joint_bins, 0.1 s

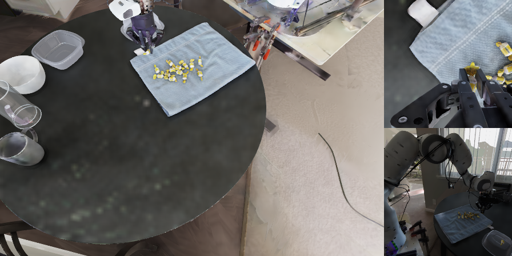R joints -21 42 12 -97 -11 138 -46, 674 -119 96, 3 0 -100, -68 73 -2, 16. Camera 973 466 695, -30 -34 -89, -75 66 0

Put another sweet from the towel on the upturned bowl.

128 128 127 128 129 128 130 0
